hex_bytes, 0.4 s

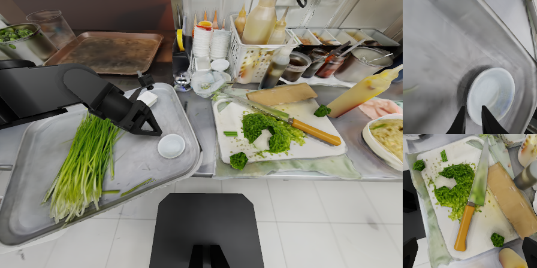R 335 82 200, -55 82 17, 29 0 96, 99. L -122 292 178, 54 84 -6, 72 -50 -48, 15. Base. Camera 340, 0 86 50, 100 0 0

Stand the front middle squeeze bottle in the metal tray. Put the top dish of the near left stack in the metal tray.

8227FA8078067FE7E901F9DD8B17218057FF819D7C800800800
